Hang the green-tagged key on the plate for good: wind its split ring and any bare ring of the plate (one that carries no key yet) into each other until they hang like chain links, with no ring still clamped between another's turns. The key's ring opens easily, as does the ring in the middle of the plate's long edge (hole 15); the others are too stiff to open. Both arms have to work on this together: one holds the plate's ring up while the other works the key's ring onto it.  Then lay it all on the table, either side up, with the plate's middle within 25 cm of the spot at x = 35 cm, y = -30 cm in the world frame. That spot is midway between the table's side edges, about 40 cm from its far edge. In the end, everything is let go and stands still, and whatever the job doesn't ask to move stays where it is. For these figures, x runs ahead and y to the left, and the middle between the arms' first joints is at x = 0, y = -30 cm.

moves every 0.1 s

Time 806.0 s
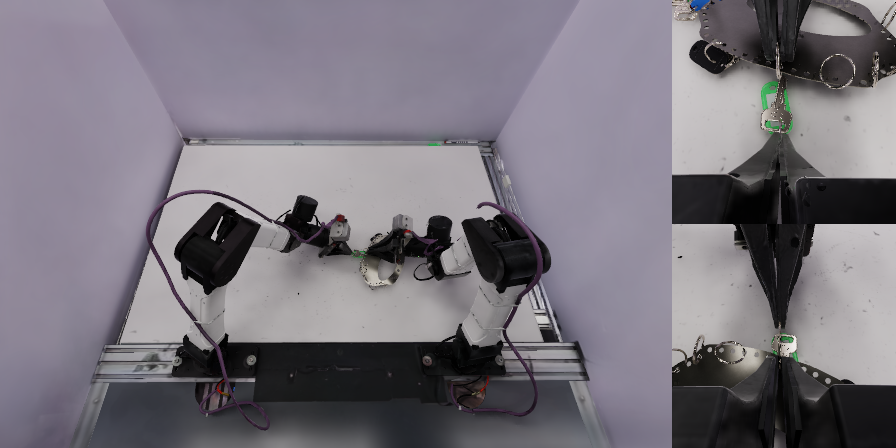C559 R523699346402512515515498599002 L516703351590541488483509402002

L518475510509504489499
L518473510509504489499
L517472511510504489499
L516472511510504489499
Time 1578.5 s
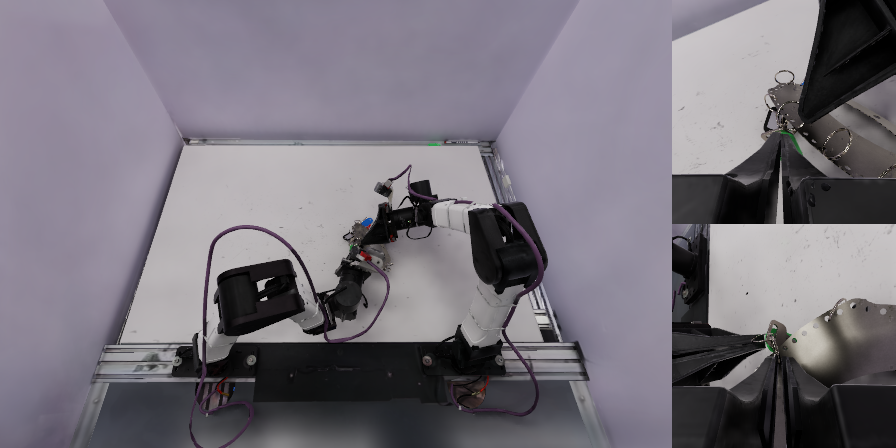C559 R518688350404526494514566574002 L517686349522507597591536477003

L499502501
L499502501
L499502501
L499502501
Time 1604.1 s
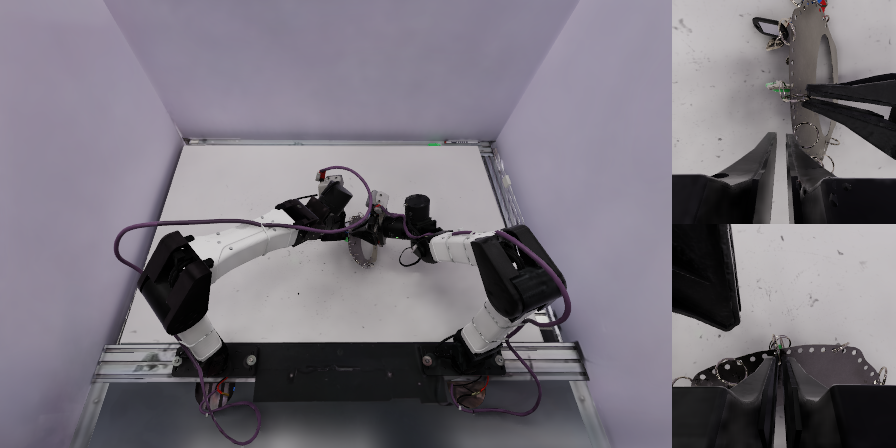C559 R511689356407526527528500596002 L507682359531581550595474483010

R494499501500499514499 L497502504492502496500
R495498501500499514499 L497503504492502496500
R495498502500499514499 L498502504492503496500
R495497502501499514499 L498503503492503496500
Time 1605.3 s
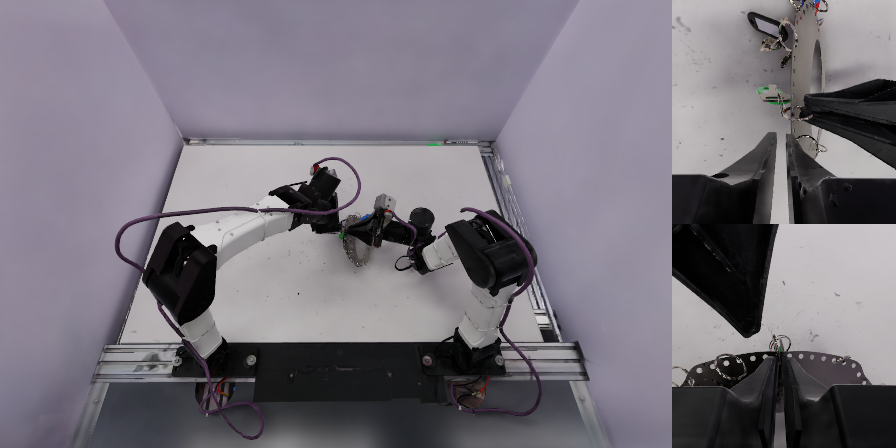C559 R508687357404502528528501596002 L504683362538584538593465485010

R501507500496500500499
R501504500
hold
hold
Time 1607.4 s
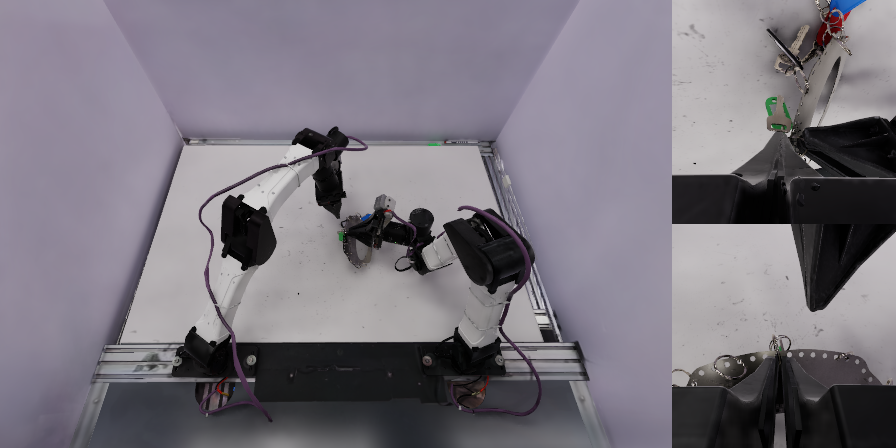C559 R508688357404503528528504596002 L504686374526596496596474497000

L502511492497500500500
L503505495
L503503496
L504497497
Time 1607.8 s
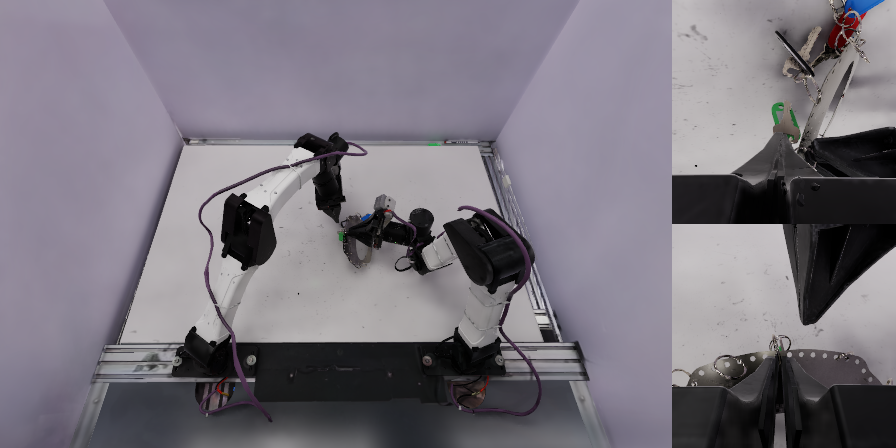C559 R508688357404503528528504596002 L504690373525597494597475498000

L504495497
L503495496
L503495495
L502495495
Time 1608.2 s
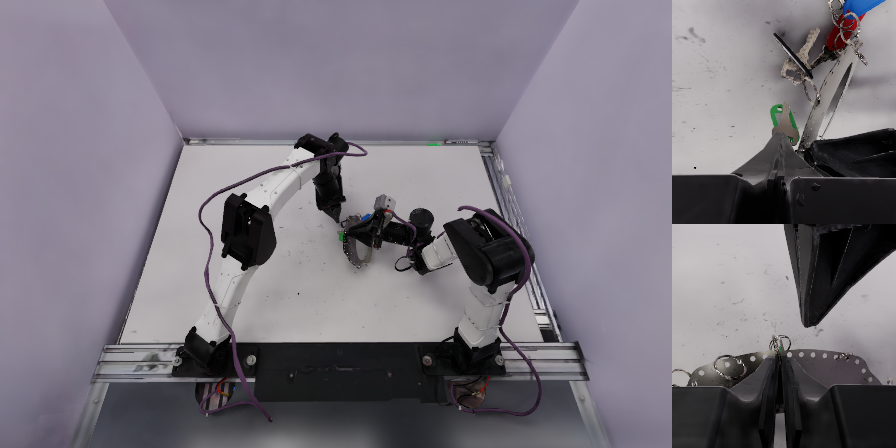C559 R508688357404503528528504596002 L504691373526596494597474498000

L502494496
L502492498
L502492500
L501496501
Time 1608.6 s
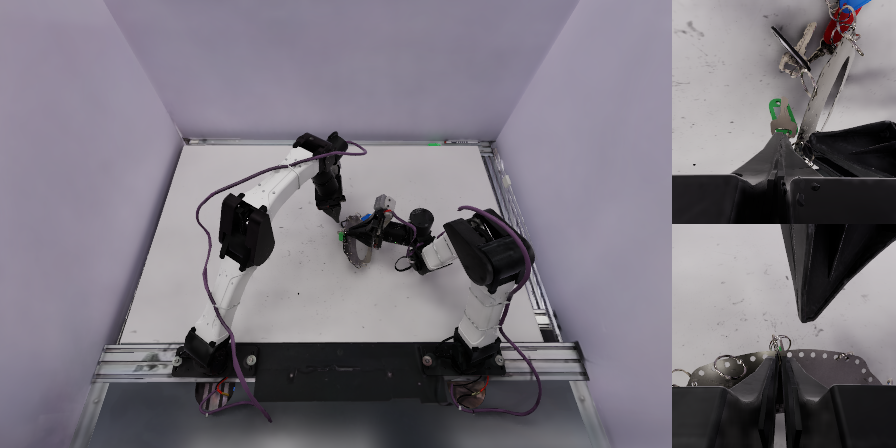C559 R508688357404503528528504596002 L504689373527596495596473498000

hold
hold
hold
L502504499
L503506498
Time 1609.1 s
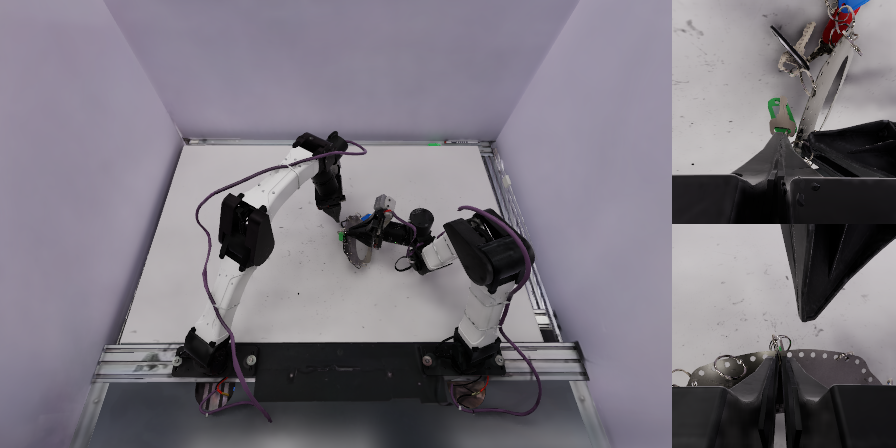C559 R508688357404503528528504596002 L504688373527596495596473499000

L504509497
L504511495
L504508495
L505505496
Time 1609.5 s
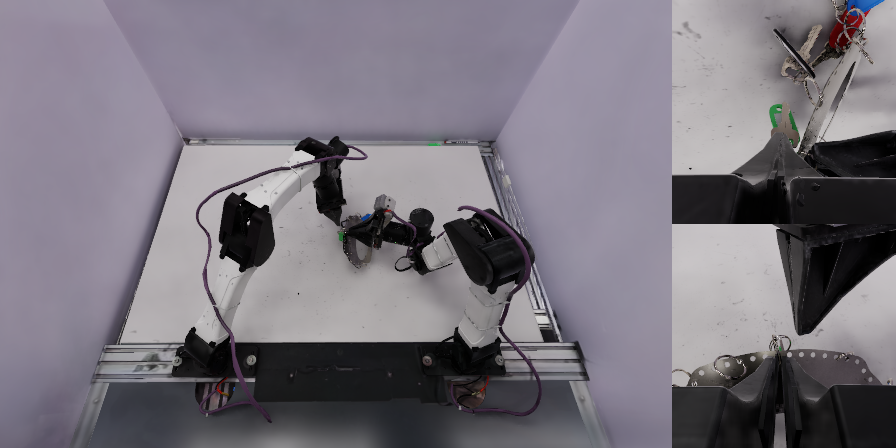C559 R508688357404503528528504596002 L505692372526596494597474499000

L506503497
L505502497
L504501497
L503500498
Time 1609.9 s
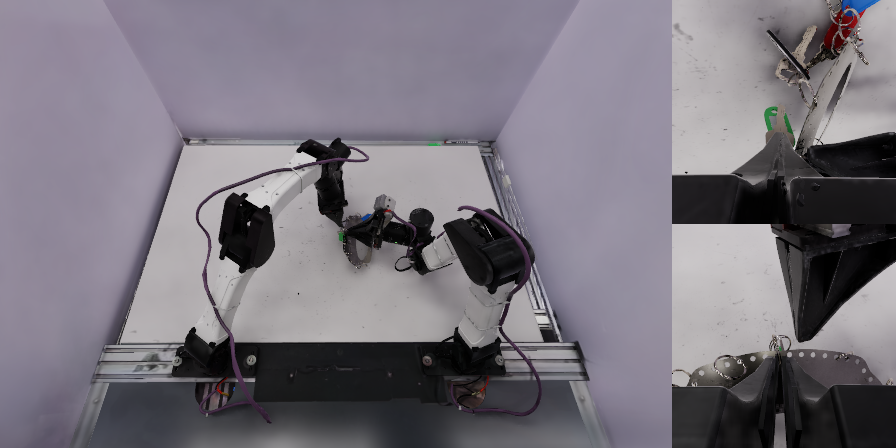C559 R508688357404503528528504596002 L506693371527596494596473499000

L501500498
L500500498
L500500498
hold
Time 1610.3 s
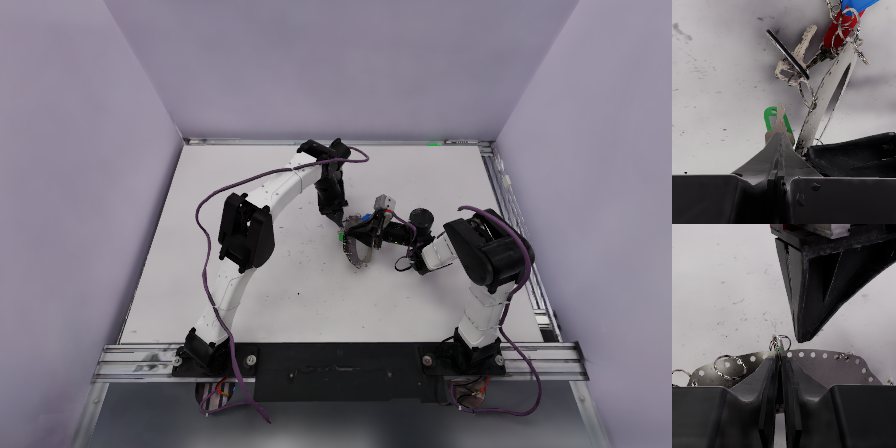C559 R508688357404503528528504596002 L506693371527596495596473499000

hold
hold
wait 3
L500504500
L501507500
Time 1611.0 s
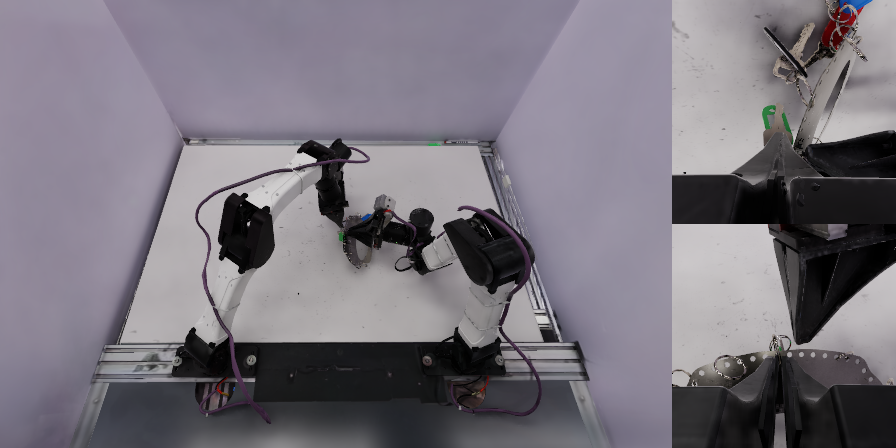C559 R508688357404503528528504596002 L506693371527596494596473499000

L501507500
L501505498
L501502497
L501501494
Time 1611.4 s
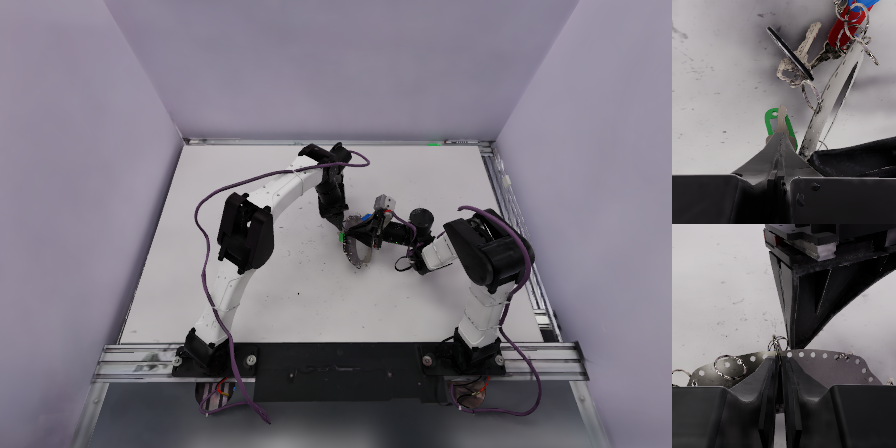C559 R508688357404503528528504596002 L506695369526596494596473498000

L502499494
L502499496
hold
hold
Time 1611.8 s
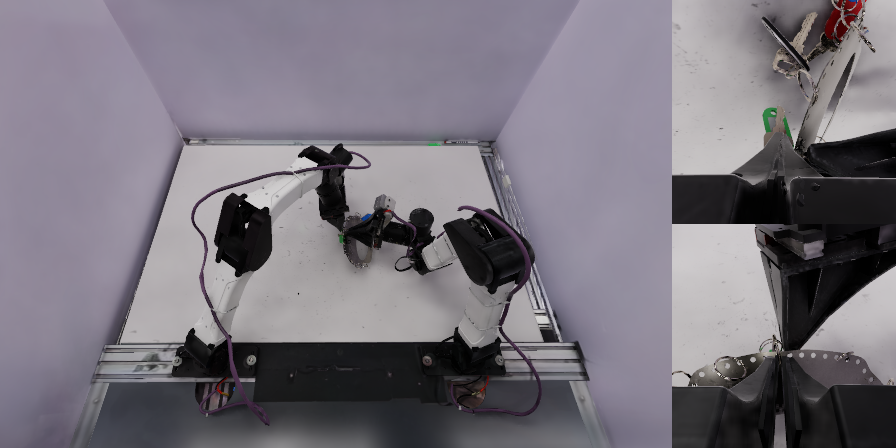C559 R508688356404503528528504596002 L507694368527596495596473498000

L499502501
L499502501
L499502501
L499502501
L499502501
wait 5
L500502499
L500501498
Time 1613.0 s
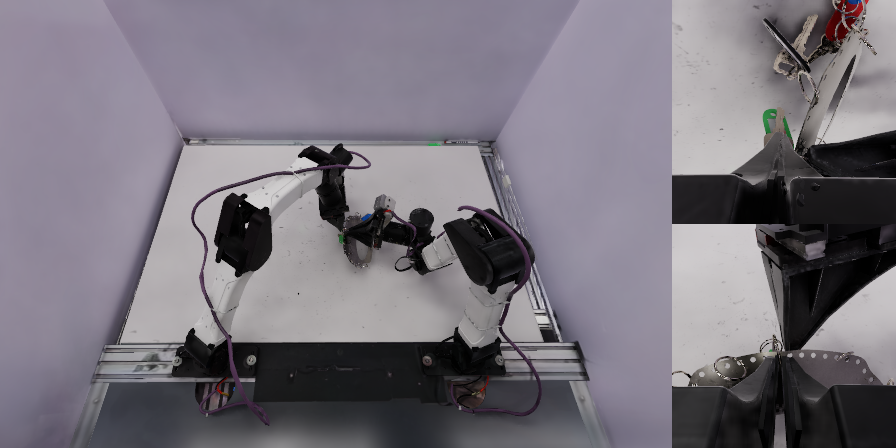C559 R508688356404503528528504596002 L507694368527596495596473498000

L500500498
L500497499
L500496499
L500496499
L500496499
L500496499
L500496499
L500496499
L500496499
L500497499
L500497499
L500496499
L500497499
L500497499
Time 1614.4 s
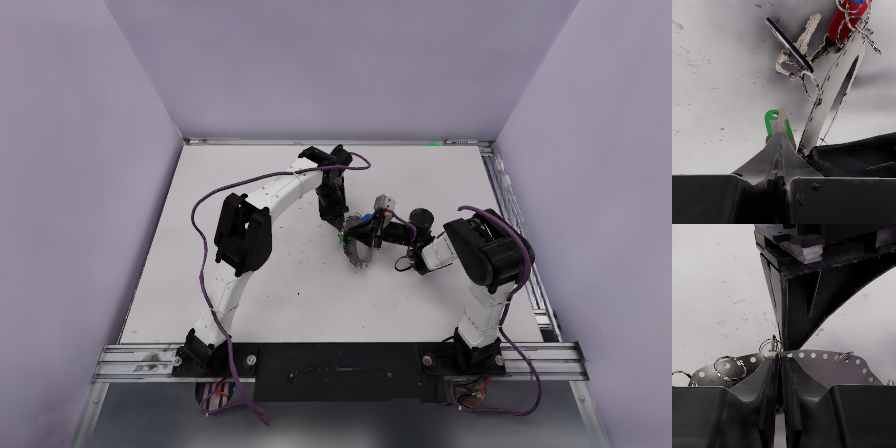C559 R508688356404503528528504596002 L506694368526596495596473499000

L500497499
hold
hold
hold
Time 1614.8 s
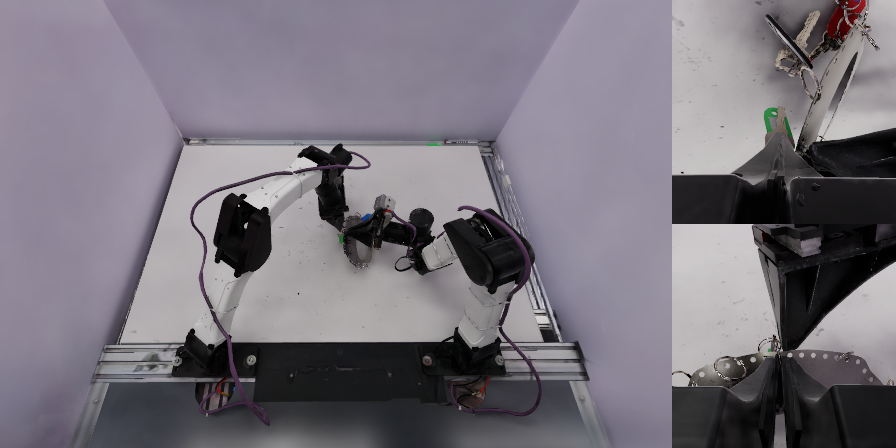C559 R508688356404503528528504596002 L506694368527596495596473499000

hold
L500498500
L499495500
L496490501
L494486502
L491483502
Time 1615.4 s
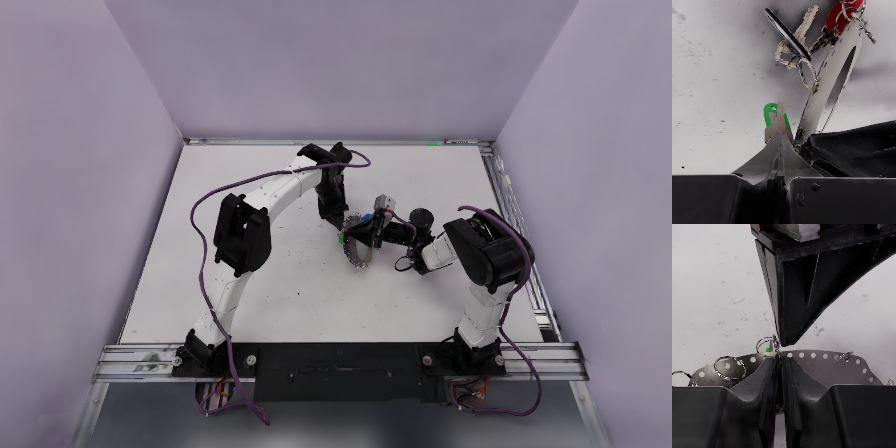C559 R508688356404503528528504596002 L506691367526596495596474499000

L489482502
L491487501
L493492502
L493497502
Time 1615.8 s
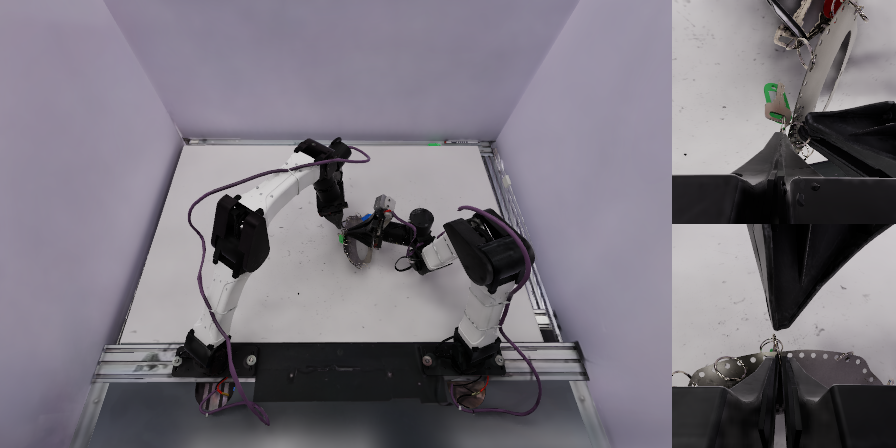C559 R508688356404503527527504596002 L505688366526596494597474499000

L495499504
L495500505
L496500506
L497500506
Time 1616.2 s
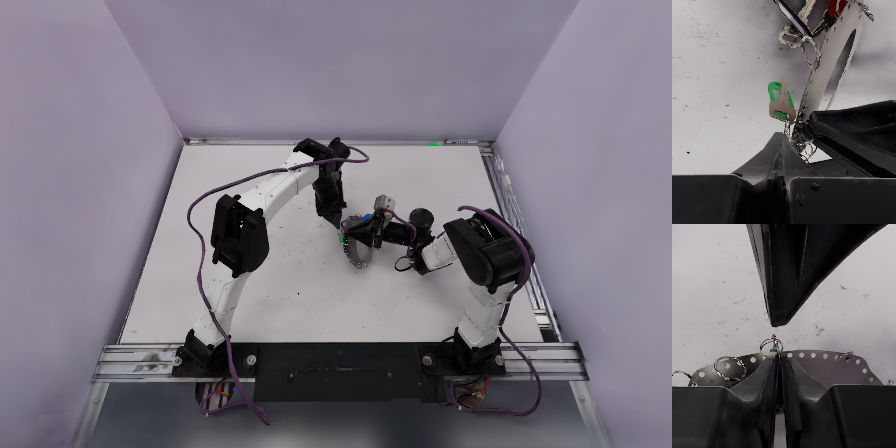C559 R508688356404503527527504596002 L504687367526596494597474499000

L498500505
L500500503
L502500501
L502500500
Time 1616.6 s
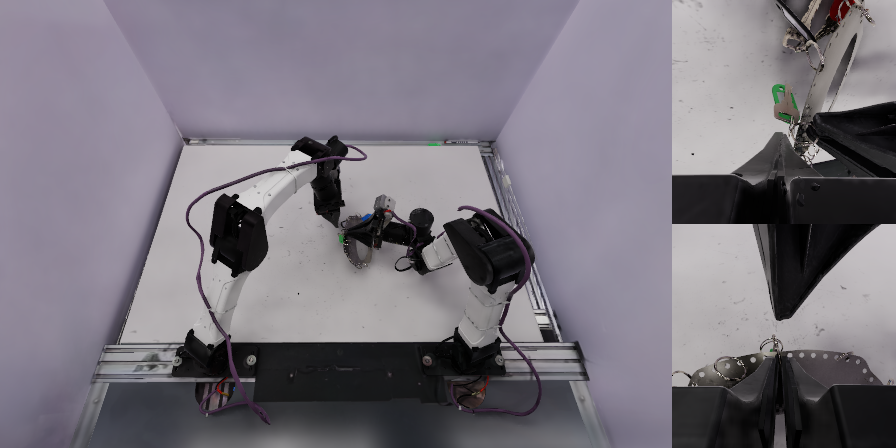C559 R508688356404503527527504596002 L503687368526596495596474498000

L502501500
L502502500
L502501500
L501501500
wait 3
L501501497506499501514
L502500493511498501507
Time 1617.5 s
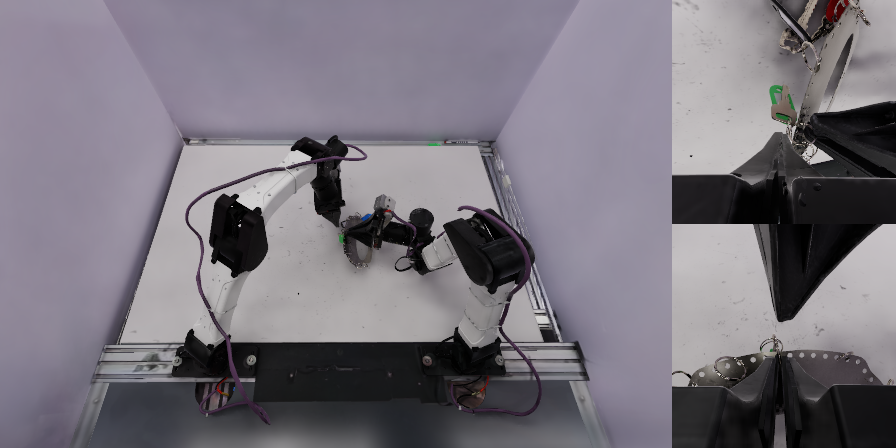C559 R508688356404503528528504596002 L503688367527596496596473498005

L502499489516497502507
L504494491521496501500
L507493495524496500500
L506497498524495501500
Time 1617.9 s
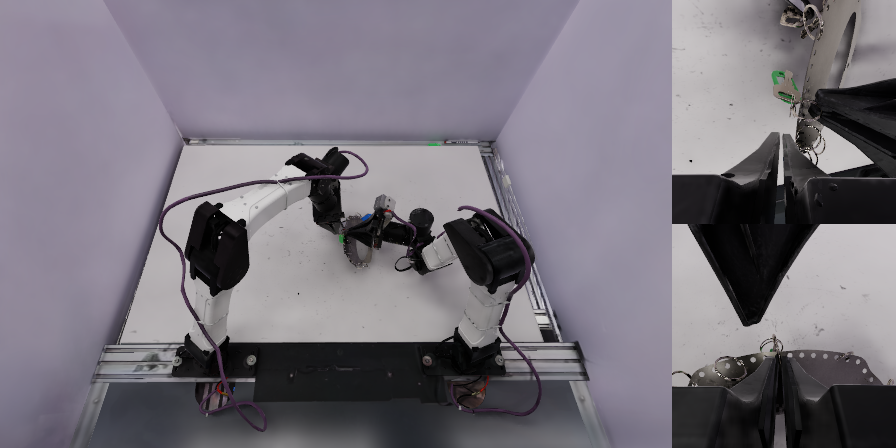C559 R508688356404503528528504596002 L503685361527596511596474493006

L504500504518494501500
L504504507518494501500
L503507507518494501500
L501510503520494502500
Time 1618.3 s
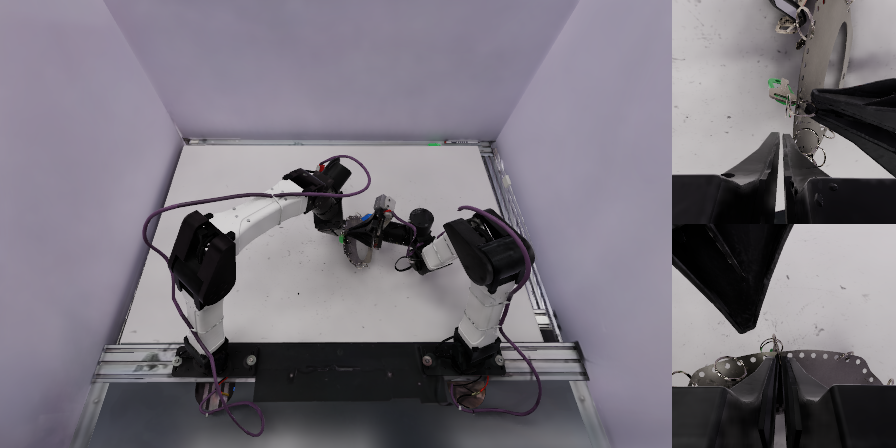C559 R508688356404503528528504596002 L504685361527593524596475492006

L503507502522495501500
L505503505524494500500
L504503507524494499500
L503501510519494499500
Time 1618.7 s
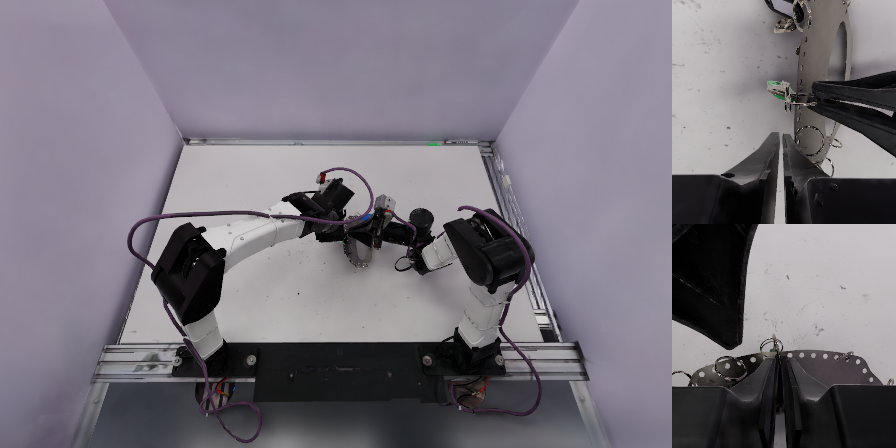C559 R508688356404503528528504596002 L505687357526587541597478487006

L502500511513494499500
L501498512509495499500
L499500508506495500500
L498502505504496501500
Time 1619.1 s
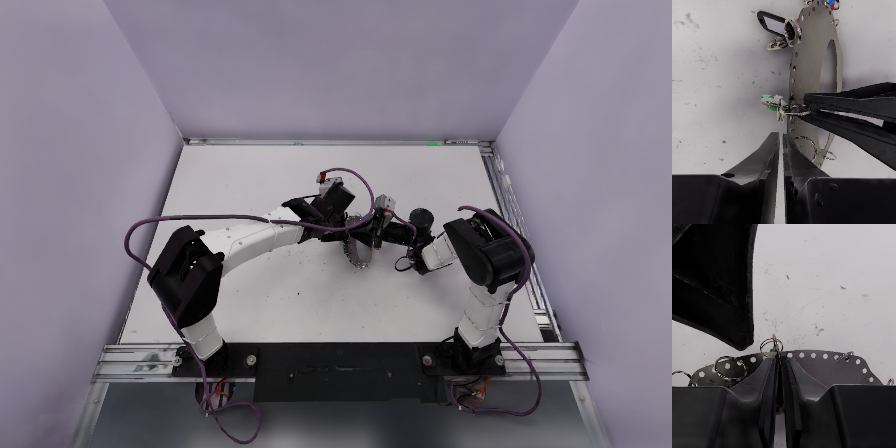C559 R508688356404503528528504596002 L506686360526584548596477487006

L497504503503496501500
L497504501502497501500
L498503500
hold
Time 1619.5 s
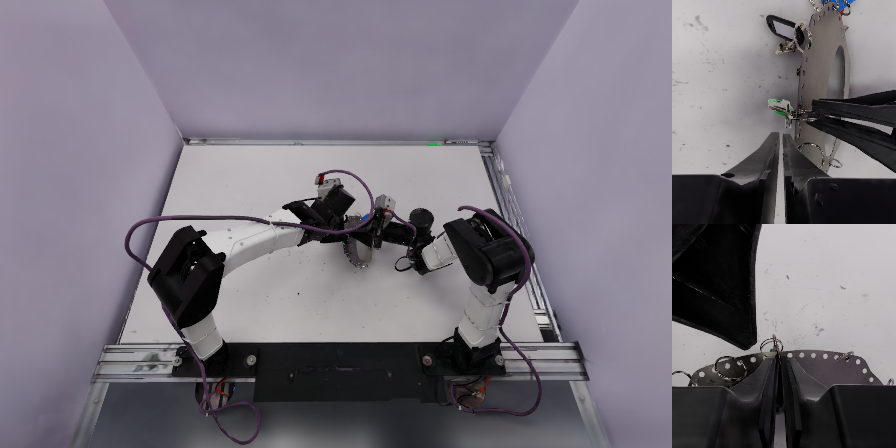C559 R508688356404503528528504596002 L505687360524583550597478490006

L501498500
hold
hold
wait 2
L500503500501500500506
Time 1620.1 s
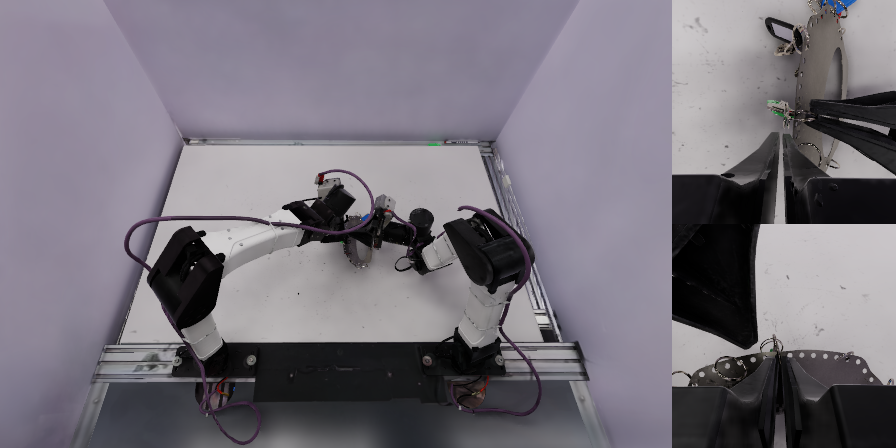C559 R508688356404503528528504596002 L505687360524582551597478490006

L501505499503499500506
L501508499505499500507
L502508500507498500500
L503504502506498499500
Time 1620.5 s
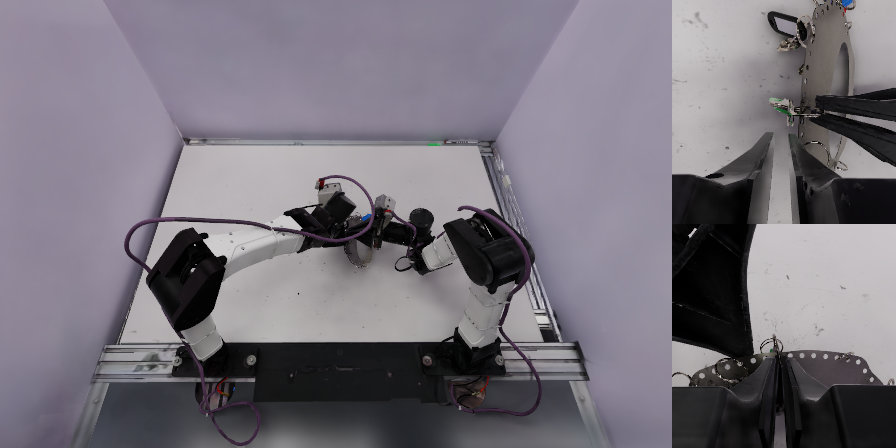C559 R508688356404503528528504596002 L505690359523581554597479489014

L504500504504498499500
L505497505503499499500
L505497504
L505497503
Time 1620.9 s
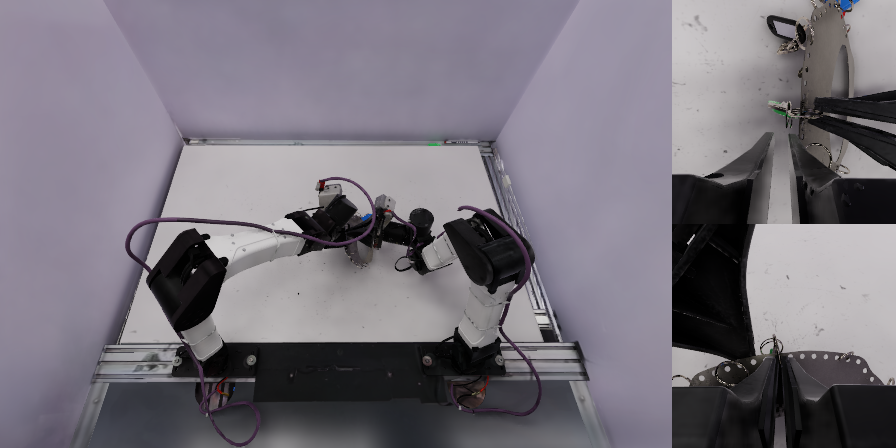C559 R508688356404503528528504596002 L505690359523580556597480490014

L504497503
L504497503
L504497504
L504497504
L504497504
L504498504
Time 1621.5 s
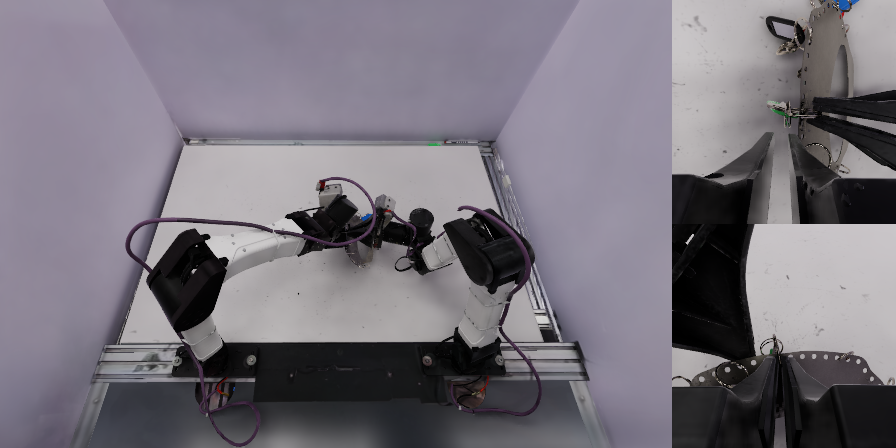C559 R508688356404503528528504596002 L505689359523580556597479490014

L504498503
L503499502
L502501501
L501502501
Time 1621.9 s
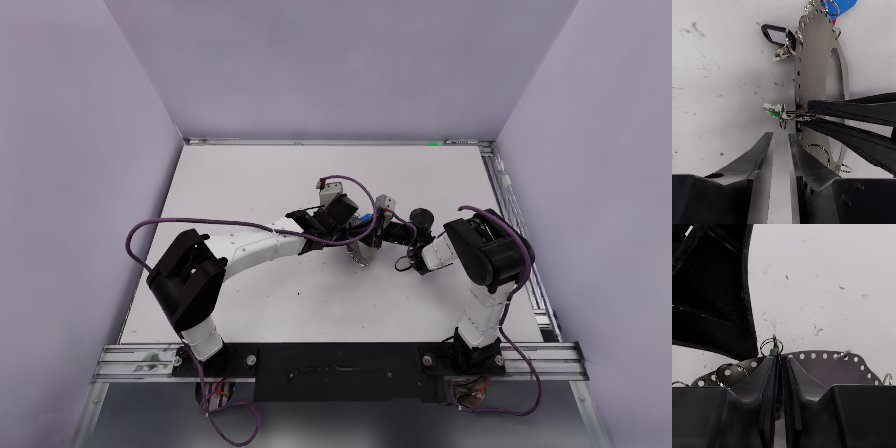C559 R508688357404503528528504596002 L506688360523579557597479490014

L501503500
L501503500
L501503500
L501503500
L501502499
